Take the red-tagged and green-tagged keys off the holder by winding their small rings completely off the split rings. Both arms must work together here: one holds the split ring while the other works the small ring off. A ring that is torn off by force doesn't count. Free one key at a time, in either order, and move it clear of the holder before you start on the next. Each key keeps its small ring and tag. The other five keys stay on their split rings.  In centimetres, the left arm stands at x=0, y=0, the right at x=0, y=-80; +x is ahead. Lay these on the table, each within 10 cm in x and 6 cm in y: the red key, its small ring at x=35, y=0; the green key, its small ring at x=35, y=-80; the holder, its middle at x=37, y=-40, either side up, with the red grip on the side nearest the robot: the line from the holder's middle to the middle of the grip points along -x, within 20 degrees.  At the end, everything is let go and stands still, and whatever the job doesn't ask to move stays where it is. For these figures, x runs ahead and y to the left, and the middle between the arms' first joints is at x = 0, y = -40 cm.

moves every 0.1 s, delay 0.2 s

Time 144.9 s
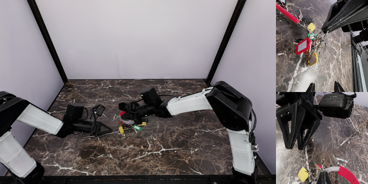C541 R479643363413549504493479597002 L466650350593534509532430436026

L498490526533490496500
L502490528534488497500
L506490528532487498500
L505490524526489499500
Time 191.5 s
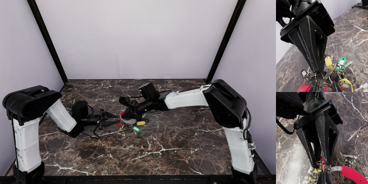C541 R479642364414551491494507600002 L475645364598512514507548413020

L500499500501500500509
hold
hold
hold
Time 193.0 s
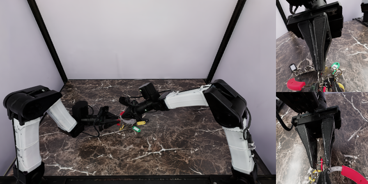C541 R479642364414551491494507600002 L475646364598512512511513401020

L500499503469498494500
L499499503470498494500
L499498504470499494500
L499497504470499494500
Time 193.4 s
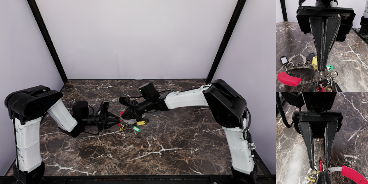C541 R479642364414551491494507600002 L476646363599512510512481403020

L499497504470499495500
L499497504471498495500
L498497505471498495500
L498498505471498495500
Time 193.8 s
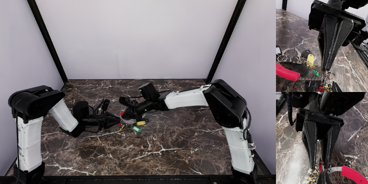C541 R479642364414551491494507600002 L476647363599511508512458410020

L498498505479499496500
L498497505487499497500
L498497505494499497500
L498497505497499498500
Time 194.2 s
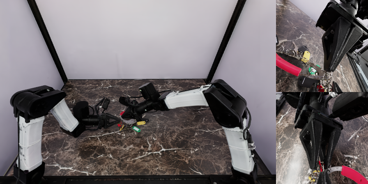C541 R479642364414551491494507600002 L476647363599510507512437424020

L498497505
L498497505
L498497505
L499498504
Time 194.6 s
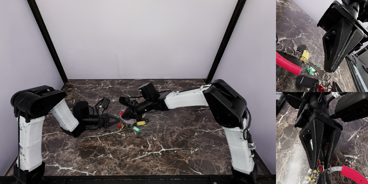C541 R479642364414551491494507600002 L476646363599509506511433427020

L499499503
hold
hold
hold
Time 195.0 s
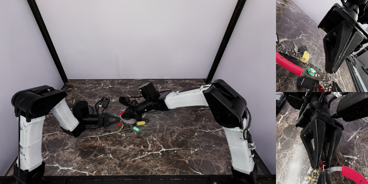C541 R479642364414550491494507600002 L476646364599508507511433427020

hold
hold
hold
hold
hold
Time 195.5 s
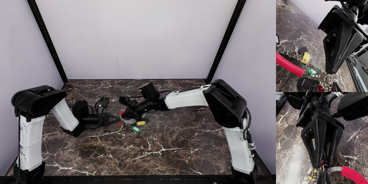C541 R479642364414550492494507600002 L475646364599508507511433426020

L500501499500500500514
L500501499500500500508
hold
hold
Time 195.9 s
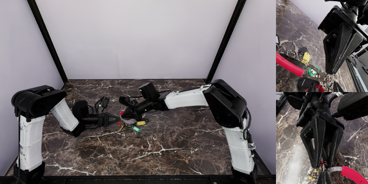C541 R479642364414550492494507600002 L475646364599508507511433426027

L500502499
L500502499
L500502499
hold
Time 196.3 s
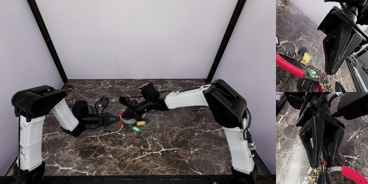C541 R479642364414551491494507600002 L475646364599508507511434426028

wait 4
L497500499
L494500499
L491500498
L489500498
L491500496507500502500
L494498495516501503500
L497497495524502505500
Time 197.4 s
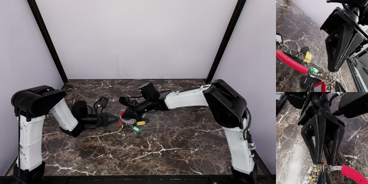C541 R479642364414551491494507600002 L474646365599508509512433427028

L498495496528501506500
L498494497530501506500
L498495498531500506500
L498498498530499507500
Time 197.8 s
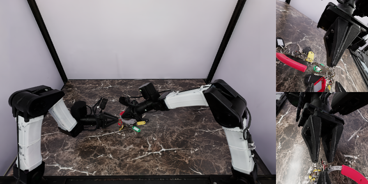C541 R479642364414551491494507600002 L473647364599510509513448416028

L498499498530499507500
L498498499531499507500
L500497499531499507500
L500497498531499507500
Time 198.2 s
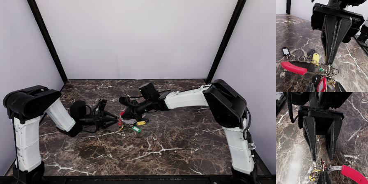C541 R479642364414551491494507600002 L472646365598512513515473405028

L501497496531499507500
L500497496531499507500
L500496497531500507500
L500495498532500507500
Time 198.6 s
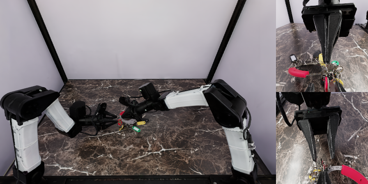C541 R479642364414551491494507600002 L472647365598514517517501401028

L501493499532500507500
L501494497532500507500
L501494497532499507500
L500494498525499505500
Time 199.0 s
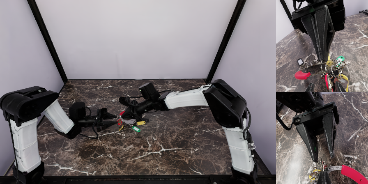C541 R479642364414551491494507600002 L472647365597515521516528405028

L500492499518500503500
L501490500512500501500
L501490499508500500500
L501491499506500500500
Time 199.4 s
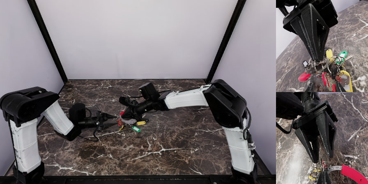C541 R479642364414551491494507600002 L472648365596516524514546412028

L501491498504500499500
L501492498503500499500
L501494498
L500498499
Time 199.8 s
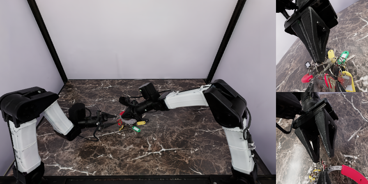C541 R479642364414551491494507600002 L472646365596515525514550415028

hold
hold
hold
L501501500500504498500
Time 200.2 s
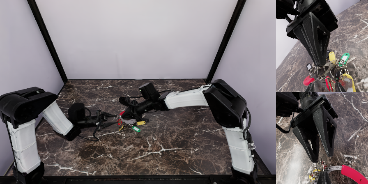C541 R479642364414551491494507600002 L472645364596514525514552416028

L503502500500508496500
L504502500500512495500
L506504501500516494500
L505502501499513495500
L505501501499509496500
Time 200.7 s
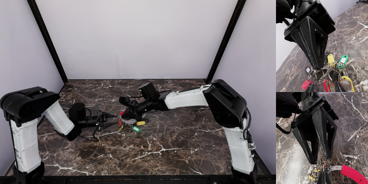C541 R479642364414551491494507600002 L473645364597512519511553416028

L505502499497506498500
L506503500497504498500
L505504501496503499500
L504506501496503500500
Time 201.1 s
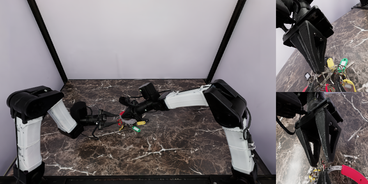C541 R479642364414551491494507600002 L475644364599508513507555417028

L503506500495503500500
L503505500496503500500
L503506500495502500500
L503506500495502500500
L502506500496502500500
L501505499497502500500
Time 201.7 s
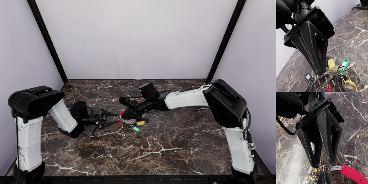C541 R479642364414551491494507600002 L475644365599507513507555417028

L501503499
hold
hold
hold
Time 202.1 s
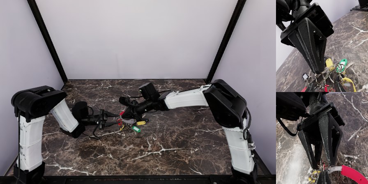C541 R479642364414551491494507600002 L475646365599507511506552415028

hold
L500500500500500500495
L500500500500500500495
L500500500500500500495
L500500500500500500495
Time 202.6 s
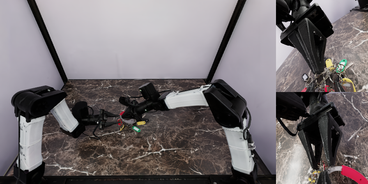C541 R479642364414551491494507600002 L476645365599507511505552415025

L500500500500500500495
L500500500500500500495
L500500500500499500495
L500500500500499500495
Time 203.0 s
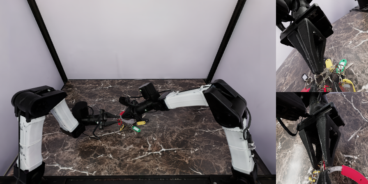C541 R479642364414551491494507600002 L476645365599507510505552415019

L500500500500499500495
L500500501500499500509
hold
hold
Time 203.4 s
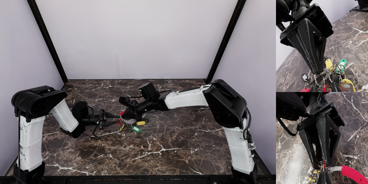C541 R479642364414551491494507600002 L476645365599507510505552415019

hold
L499500501493500501500
L499500500485501501500
L499500501479502502500
L499500500474503502500
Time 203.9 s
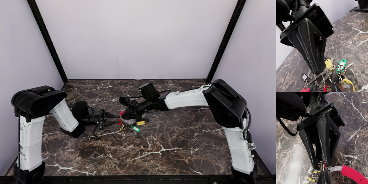C541 R479642364414551491494507600002 L476646365599507510505550414019

L499498500472503502500
L498496500471503501500
L497495500471504501500
L497494500471504501500
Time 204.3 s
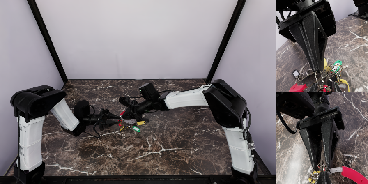C541 R479643364415551492494507600002 L476647365599511507503531405019

L497494499471504501500
L496493500470503501500
L496493500470503501500
L496493500470503501500
